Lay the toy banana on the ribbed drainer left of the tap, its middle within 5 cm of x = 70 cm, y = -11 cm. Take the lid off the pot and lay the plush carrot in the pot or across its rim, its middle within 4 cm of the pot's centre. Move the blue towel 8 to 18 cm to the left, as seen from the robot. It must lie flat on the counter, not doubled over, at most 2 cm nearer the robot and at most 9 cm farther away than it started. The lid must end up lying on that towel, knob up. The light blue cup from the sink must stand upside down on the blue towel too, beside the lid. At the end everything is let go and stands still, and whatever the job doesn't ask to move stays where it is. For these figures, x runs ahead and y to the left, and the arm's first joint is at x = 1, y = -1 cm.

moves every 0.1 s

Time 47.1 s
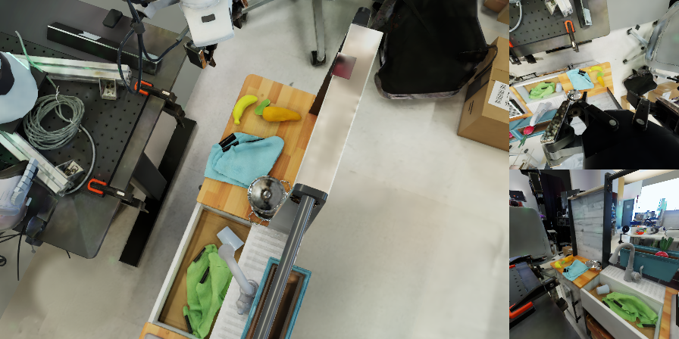C576 R493711362513599506555488583085e377596362

R501507501499505500461
R502515502497510500461
R504526504495517501463
R506534506493522501473
R508538508493525501482
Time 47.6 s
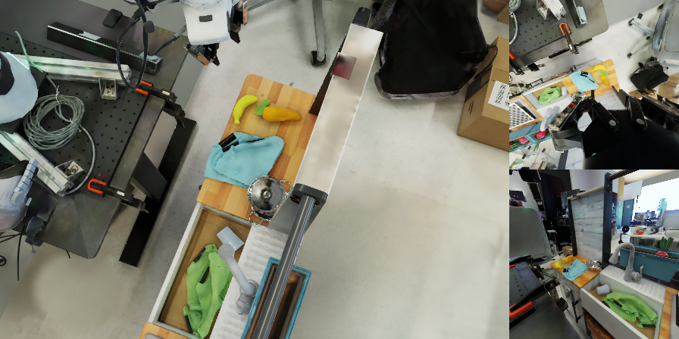C576 R493717362511599499568493573051e381597361

R510540508493526500491
R511540507493526500500
R512539507493527500500
R513538507493527500500
R515538508493527500500
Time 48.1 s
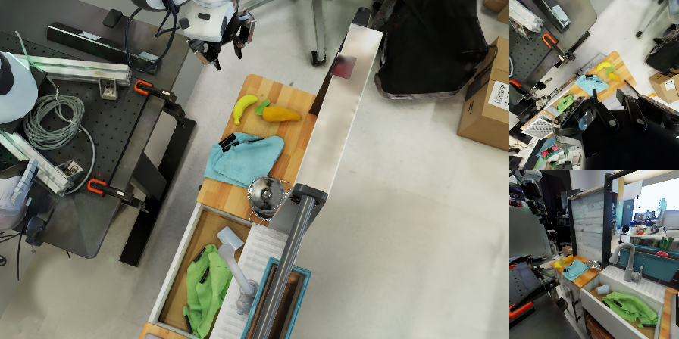C576 R493732365508599486588500547046e393601359

R516538507493527500500
R516538505492527500500
R515539503492528501500
R515538503491528502500
R515538503491528502500
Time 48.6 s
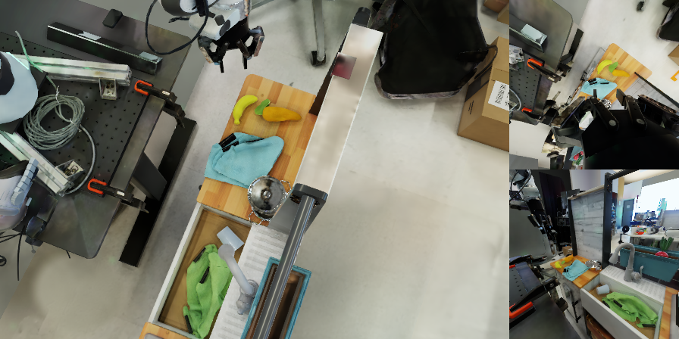C576 R495746368501597477599503515046e406608360

R515538503491527502500
R515538502491527502500
R515539502490527502500
R515539502490527502500
R515539502490527502500
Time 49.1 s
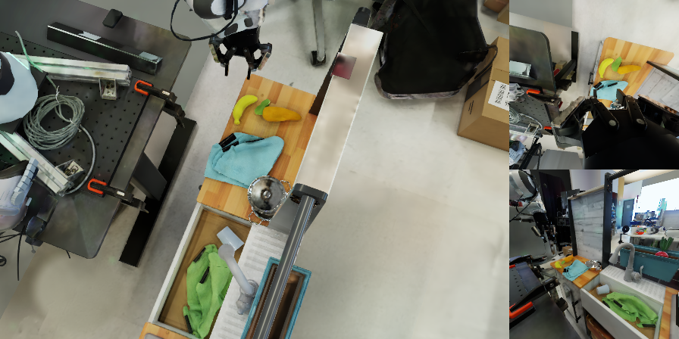C576 R497760371490595470598505481046e420619364

R515539503490527502500
R514539504490528502500
R513539505491528502500
R513538506491527502500
R512528505493520502500
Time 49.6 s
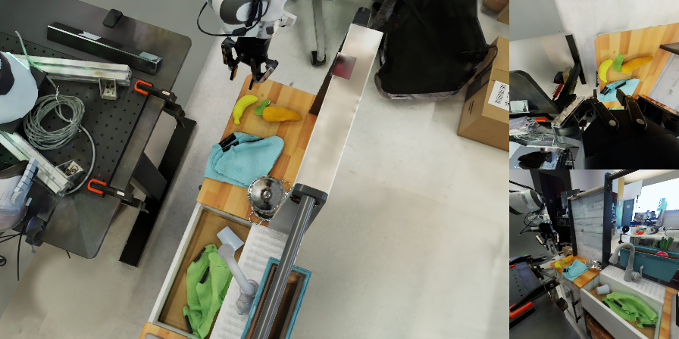C576 R499773372479592466588503453046e430631368

R511524504494518502500
R510520504495517501500e514531520
R509517503495516501500e511528522
R508515503495513501500
R507509504496509501500
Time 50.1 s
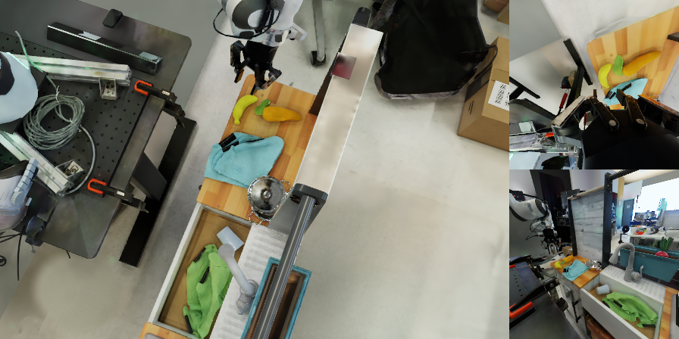C576 R501781373471590467577501436046e434641373

R506508504497508501500
R505507502497508501500e504517517
R505507501497508502500e503518519
R505507501496508502500
R505508503497507502500
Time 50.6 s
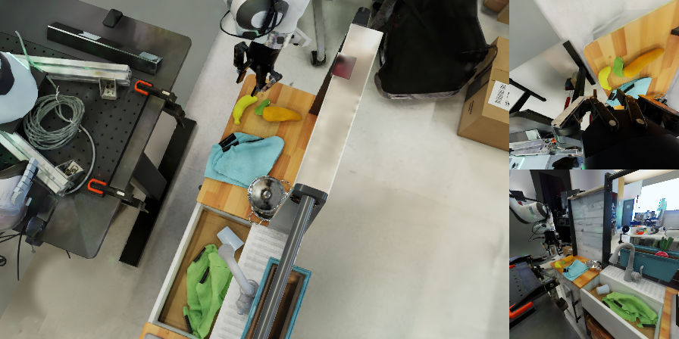C576 R502785374468589467571499429046e436646378

R505506503498505502500
R504504501498504501500e501512513
R504501500499503501500e500509511
R503498501
R503497502
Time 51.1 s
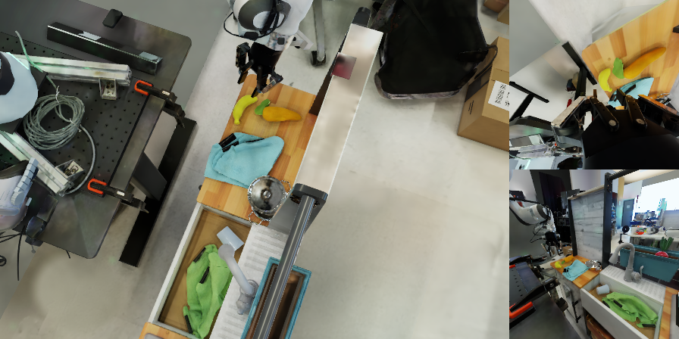C576 R502787375467588467568498426046e436649381

R502497502
R502498500
hold
hold
hold
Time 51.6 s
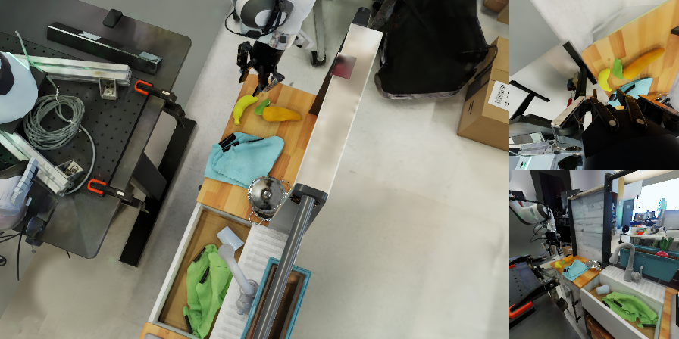C576 R503786375466588467568499426046e436650382

hold
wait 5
R497513496500498500500
R495525493500495500500
R495527493500495500500
R496531492500495499500e502516511
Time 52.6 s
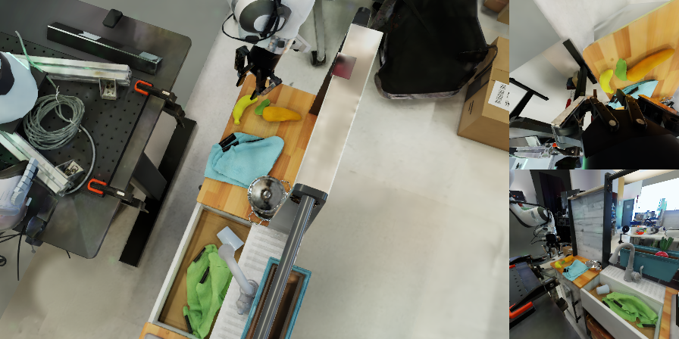C576 R501791374464587466569500428046e437652383

R498529491500495498500e501516513
R499526493500496497500
R500522496500496497500
R500518497500497498500
R500515497
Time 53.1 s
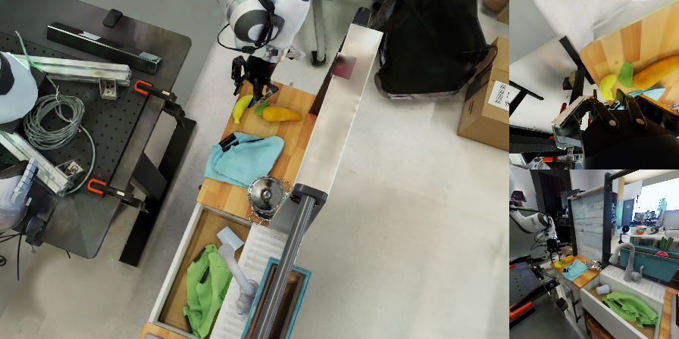C576 R499799371466587463572499431046e437657386

R501514496e499507508
R502513496501499497500e499508509
R502514497501499497500
R502514498501499497500
R501512498
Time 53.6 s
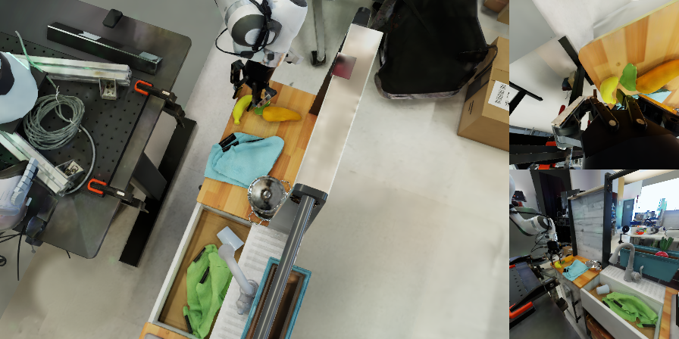C576 R498802370466587464572499431046e437660388

R502509498
R503507498e499503504
R503505499e499502504
R503504499
R503504500
